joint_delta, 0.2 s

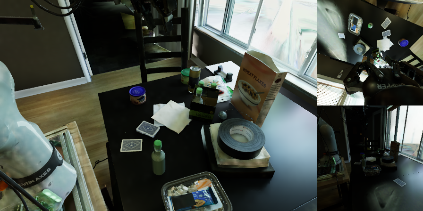R joints 1 -42 4 -145 -5 117 -4, 397 6 481, 26 -11 -96, -16 98 -15, 65. Camera 158 -398 628, 37 66 -65, 86 -51 -3

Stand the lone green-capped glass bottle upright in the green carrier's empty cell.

R506495454429495547410499
